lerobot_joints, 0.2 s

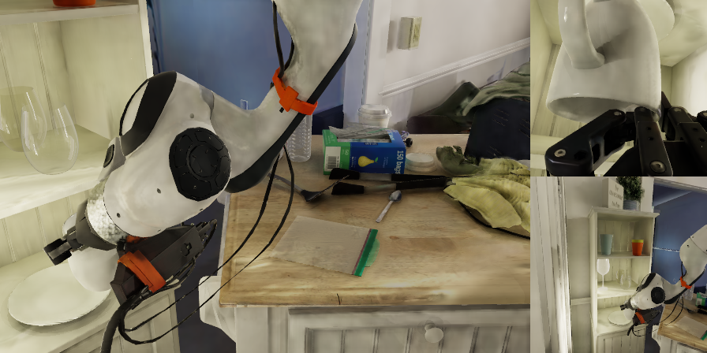R joints 3 28 12 -110 -129 159 128, 711 182 110, 82 -4 -57, -4 99 -12, 12. Camera 128 513 479, 53 -75 -40, -81 -58 0
{"j1.pos": 3.3, "j2.pos": 27.8, "j3.pos": 12.1, "j4.pos": -110.2, "j5.pos": -128.9, "j6.pos": 158.7, "j7.pos": 128.3, "grip.pos": 14}

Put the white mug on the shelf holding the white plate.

{"j1.pos": 1.8, "j2.pos": 36.6, "j3.pos": 12.2, "j4.pos": -99.7, "j5.pos": -129.9, "j6.pos": 164.3, "j7.pos": 126.6, "grip.pos": 0}
